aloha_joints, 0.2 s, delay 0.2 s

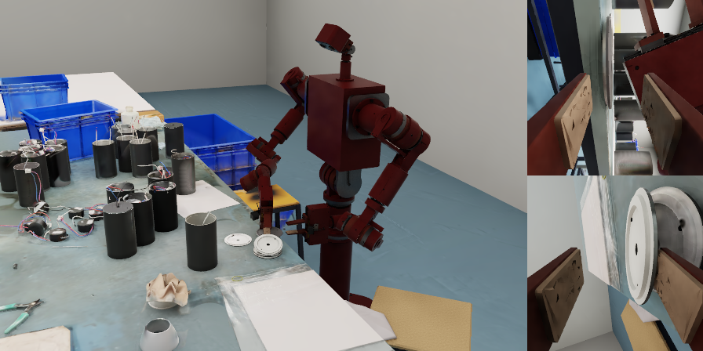R joints 140 -105 -146 -54 67 32 53, 385 226 61, 28 89 -36, -10 -35 -93, 41. L joints 55 88 52 -90 45 128 144, 269 145 11, 100 -4 0, 0 0 100, 29. Camera 948 1740 843, -32 -88 -34, -94 34 0
[0.958, 1.533, 0.910, -1.579, 0.777, 2.228, 2.521, 0.39, 2.440, -1.829, -2.556, -0.951, 1.176, 0.562, 0.917, 0.56]

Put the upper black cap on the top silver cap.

[0.958, 1.533, 0.910, -1.579, 0.777, 2.228, 2.521, 0.38, 2.427, -1.820, -2.593, -0.927, 1.323, 0.479, 0.795, 0.94]
